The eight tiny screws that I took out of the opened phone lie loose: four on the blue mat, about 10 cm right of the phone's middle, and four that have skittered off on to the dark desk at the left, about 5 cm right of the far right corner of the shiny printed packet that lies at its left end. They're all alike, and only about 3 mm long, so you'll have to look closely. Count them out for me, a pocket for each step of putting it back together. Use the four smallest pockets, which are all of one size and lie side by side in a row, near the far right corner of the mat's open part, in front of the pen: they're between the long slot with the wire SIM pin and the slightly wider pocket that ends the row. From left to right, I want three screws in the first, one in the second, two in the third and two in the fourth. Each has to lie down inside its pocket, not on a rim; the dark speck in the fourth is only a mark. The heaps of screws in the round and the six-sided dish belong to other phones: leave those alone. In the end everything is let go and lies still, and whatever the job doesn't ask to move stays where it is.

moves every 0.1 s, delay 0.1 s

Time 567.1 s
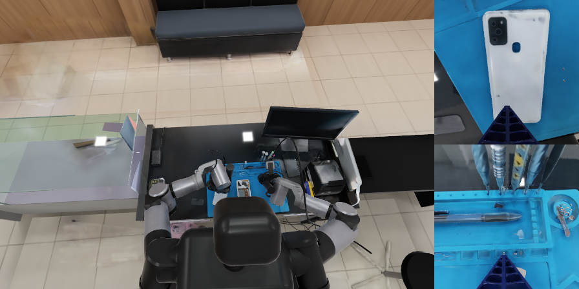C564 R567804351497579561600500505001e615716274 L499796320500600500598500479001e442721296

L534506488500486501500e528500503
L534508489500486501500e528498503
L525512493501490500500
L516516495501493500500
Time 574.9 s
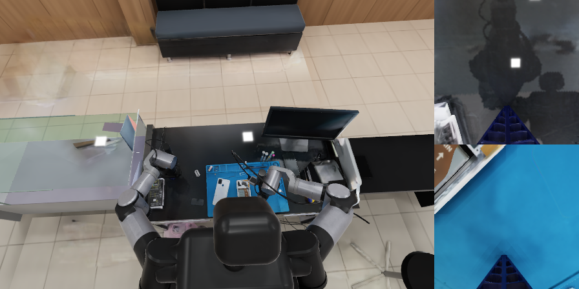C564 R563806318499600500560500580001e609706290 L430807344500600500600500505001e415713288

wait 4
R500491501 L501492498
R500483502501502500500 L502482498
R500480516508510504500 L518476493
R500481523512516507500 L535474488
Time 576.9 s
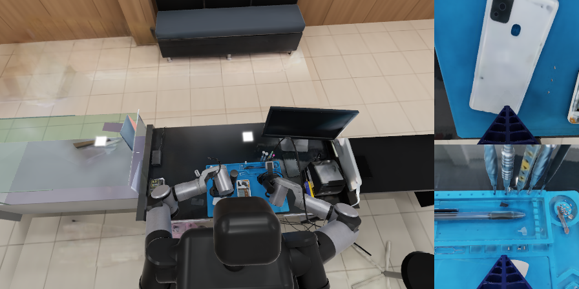C564 R566802350497579561600500506001e615717273 L505797314500600500600500505000e444724294

R500506504 L530514488e526496504
R499502502 L518516494
R499500502 L507515498
L503512499
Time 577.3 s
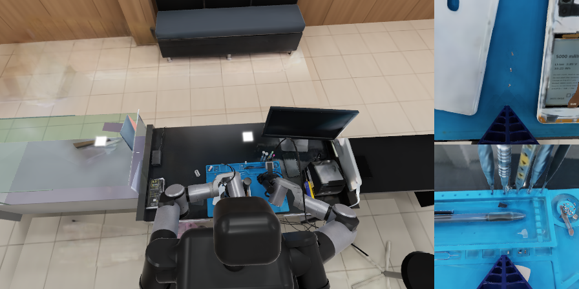C564 R566804351497579561600500505001e614718272 L516803309500600500600500505000e455724294

L499507500
R498499501 L500502499e500496503
Le500496503
L499500503
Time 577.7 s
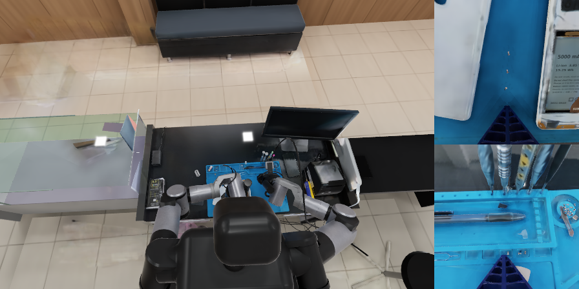C564 R566804351497579561600500505001e614718272 L517805308500600500600500505000e456724294

L499500502
hold
hold
hold
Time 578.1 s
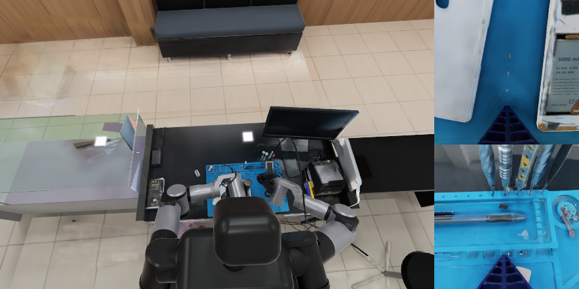C564 R566804351496579562600500505001e614718272 L517805309500600500600500505000e456724294

R500500500500500500508 L500500500500500500514
R500500500500500500508 L500499500500500500508
R500500500500500500506
hold
hold
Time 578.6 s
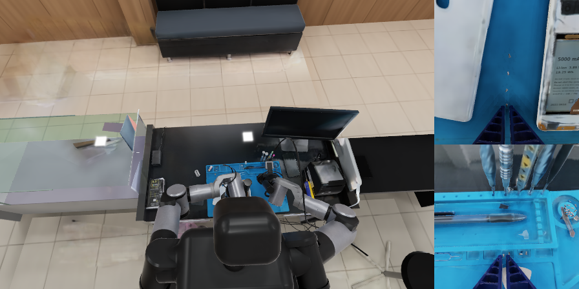C564 R566804351496579562600500505006e614718272 L517805309500600500600500505007e455724295

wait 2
L500491500500500500507
L500482500500500500507
R499492499499500500506 L497467503
R497483497498500500506 L494457504
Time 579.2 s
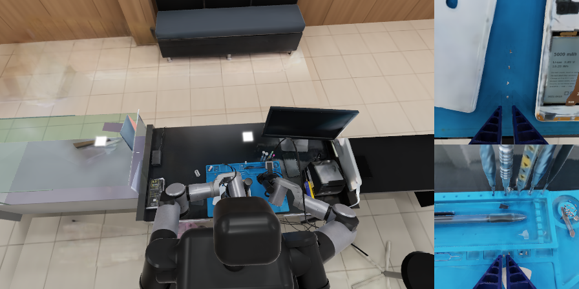C564 R566803351496579561600501505008e614718273 L516800309499600500600501505013e454722296

R484480488494500499500 L477458511503500499500e473474515
R471483477490500499500 L461463516504500499500e458471513
R455488467486499500500 L449475520505501501500
R451493461483499500500 L447485520506501500500
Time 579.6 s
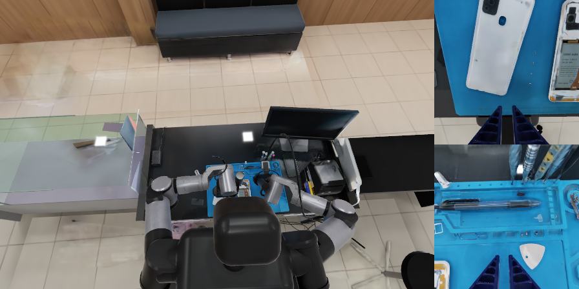C564 R558797343498586551600499505012e611717278 L503784314499600503600500506014e441713300

R448496460482499500500 L443494519505500500500
R450498461482500499500e457520522 L443497519505500500500
R450501461482500499500e454519520 L443499520505500500500e453484481
R450503460481501500500 L442501520504500500500
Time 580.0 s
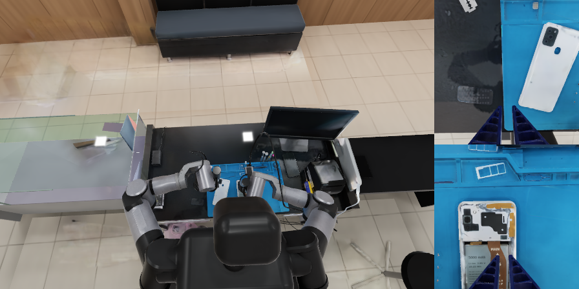C564 R536796325499597526600500506012e596724287 L479780323499599512600501505014e420706295

R458507466484500499500 L447503517504500500500
R465509471486500499500 L453503515504499500500
R478514480490501499500e477498510 L475502508
R486517488494501499500e486496509 L493501502
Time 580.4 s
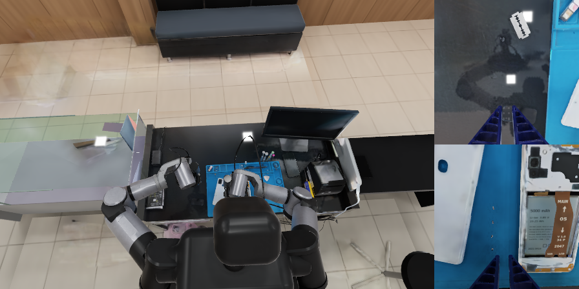C564 R519799311499600503600501506012e580728292 L459781330498598517600501506014e406701287

R496516495 L501501499
R498513497 L501501499
R501508500
R501503499
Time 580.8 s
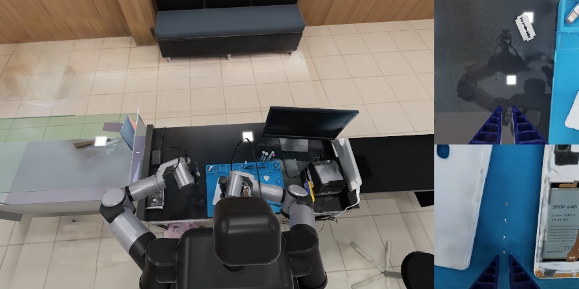C564 R517804309500600500600500505012e577728294 L458781330498598517600501506014e405700286

hold
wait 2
R500503498
R500505497
R500505498
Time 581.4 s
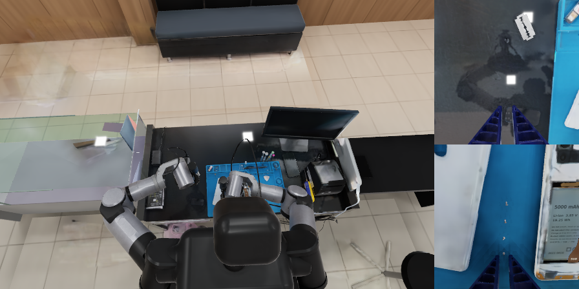C564 R517805309500600500600500505012e577728294 L458781330499598517600500506014e405701286

R500504499
R500502500e501495504
Re501495505
R502501501
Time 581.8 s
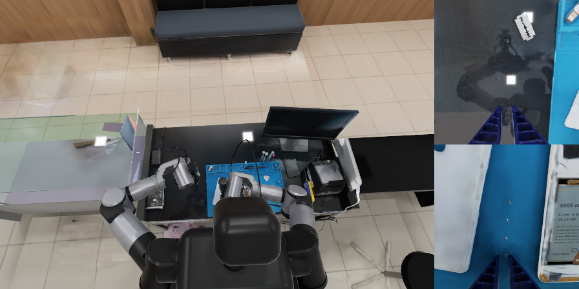C564 R516806308500600500600500505012e577728294 L458781330499598517600500506014e405701286

hold
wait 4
R501501500500500500495
R501501500500500500495
R501501500500500500495
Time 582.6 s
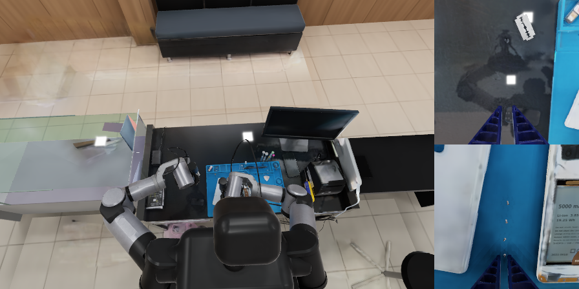C564 R516806308500600500600500505008e577727294 L458781330499598517600500506014e405701286

R501501500500500500495
R500501500
hold
hold
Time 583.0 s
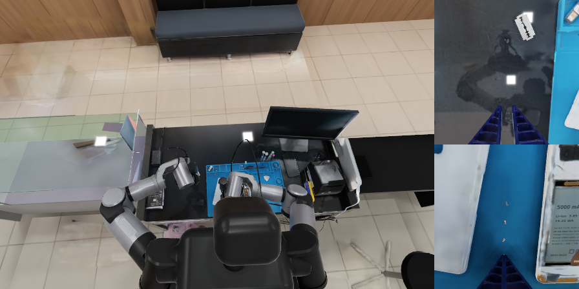C564 R517806308500600500600500505001e577727295 L458781330499598517600500506014e405701286

hold
R500501499500500500506
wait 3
R500492500
R501483500
R511475512509500501500
R522474521517500501500
R531481525522499501500e539483497
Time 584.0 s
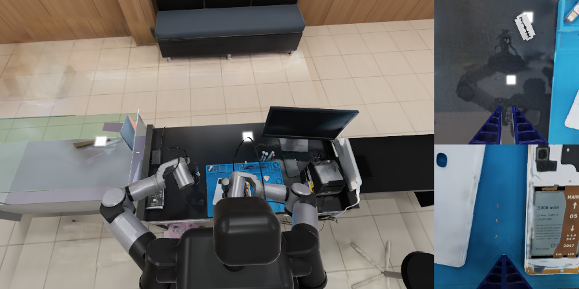C564 R520799312500600509600500504001e582725295 L458781330499598517600500506014e405701286

R534489527525499501500e542484491
R537494527525498501500
R536496525524498502500
R537499525524500501500
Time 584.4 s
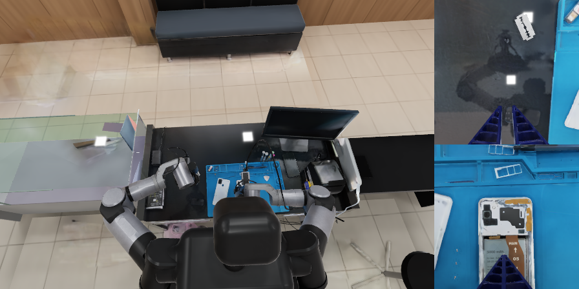C564 R535794326498589546600500505000e599719290 L458781330499598517600500506014e405701286

R537501525524500501500
R538504525524499501500
R540507526524500500500e521505463
R537513525521501500500e512511467
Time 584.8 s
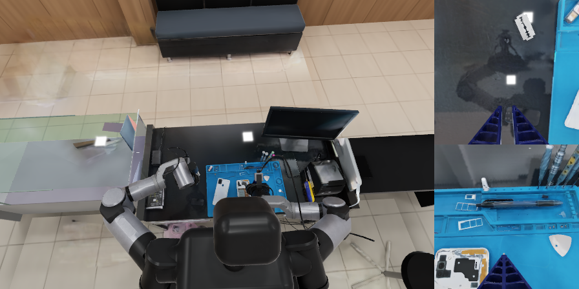C564 R550793340495565576600501506000e611718278 L458781330499598517600500506014e405701286

R535517524519501500500
R524519519512500500500
R513523511505500499500
R504516508
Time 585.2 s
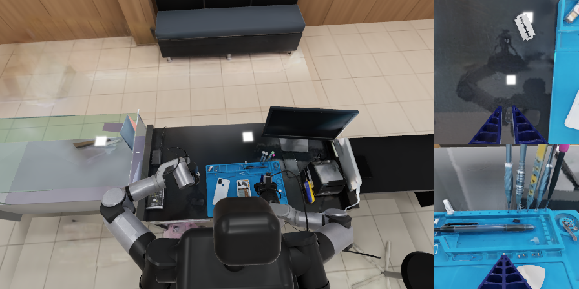C564 R562800349495545589600500505000e613723268 L458781330499598517600500506014e405701286

R501513504
R499506503
R499502501
hold
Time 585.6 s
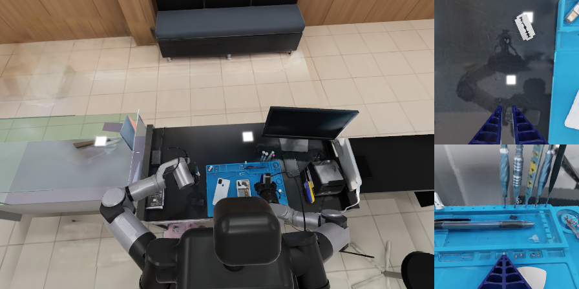C564 R563804350496544590600499505000e610726268 L458781330499598517600500506014e405701286

R498500501
R498500500
R498499500
hold
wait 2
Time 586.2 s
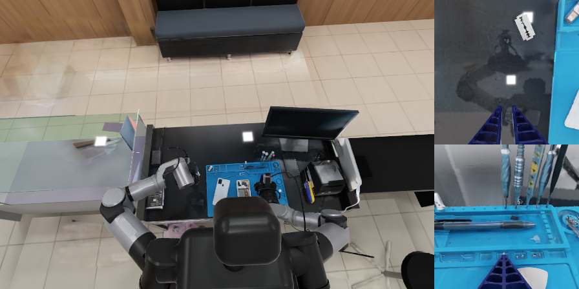C564 R562804350495544590600499505000e610726268 L458781330499598517600500506014e405701286

hold
R500500500500501501514
R500500500500501500508
hold
hold
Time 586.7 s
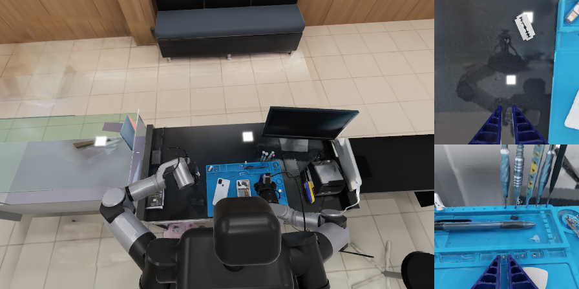C564 R562804350496544590600499505008e610726268 L458781330499598517600500506014e405701286

hold
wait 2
R499492500499500500507
R498483499498500501507
R487479491491502502500
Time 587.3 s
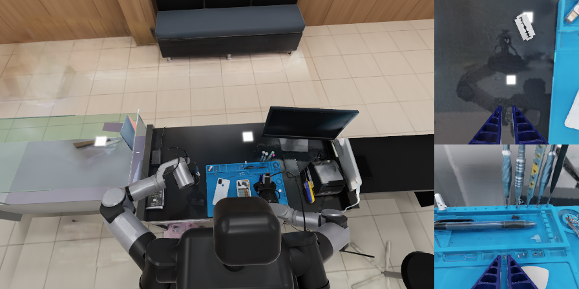C564 R562802350496545589600500505011e611725269 L458781330499598517600500506014e405701286

R476481481484505502500
R463483478480505504500
R460489476478506505500
R459492476478506505500
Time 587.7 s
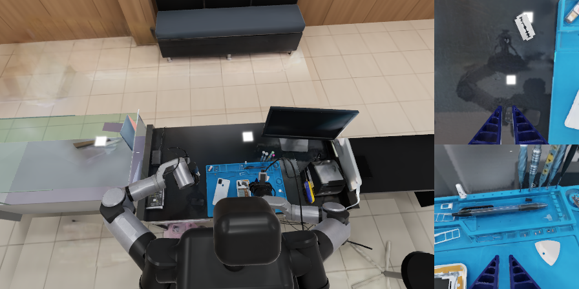C564 R552797341501567574600503496013e609722276 L458781330499598517600500506014e405701286

R461494475477506504500
R462496476477506503500e467513520
R463497477477507503500e464513518
R465500477477508504500
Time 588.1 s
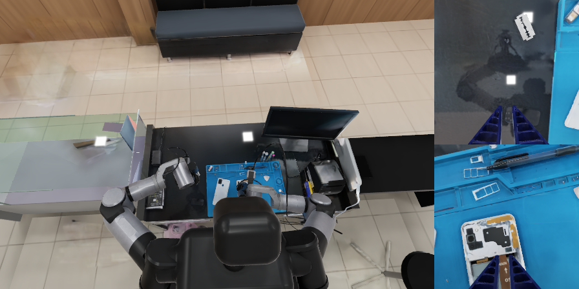C564 R536796328503589545599504485013e597726285 L458781330499598517600500506014e405701286

R465501478477507504500
R467506478478507503500
R469509479480507502500
R480513485486505501500e479496512
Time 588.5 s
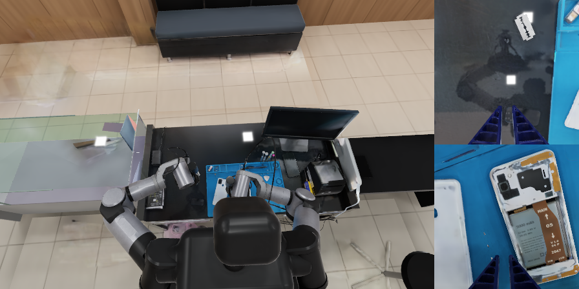C564 R521798317500599512597503474013e582729291 L458781330499598517600500506014e405701286

R489516492491503500500e489494510
R498516498496501499500
R499513499
R501508500
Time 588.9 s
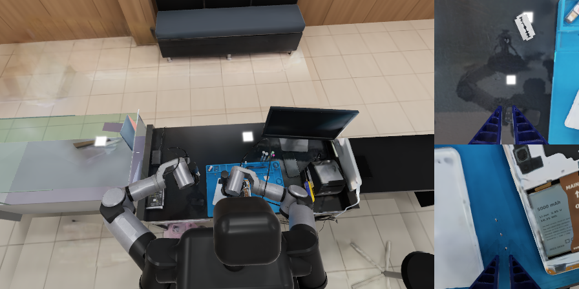C564 R516803314500600500596500471013e576728294 L458781330499598517600500506014e405701286

R501504499
hold
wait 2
R501503500
R501505499
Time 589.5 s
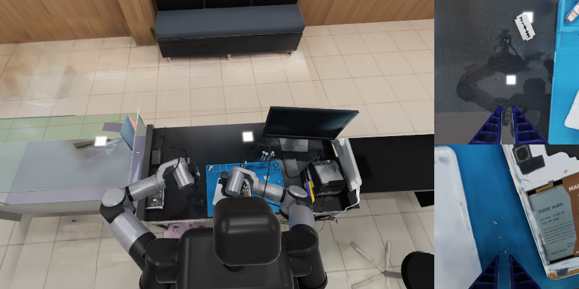C564 R516805314500600500596500470013e576729293 L458781330499598517600500506014e405701286

R501505499
R501504499
R501502500e502496503
Re502496504
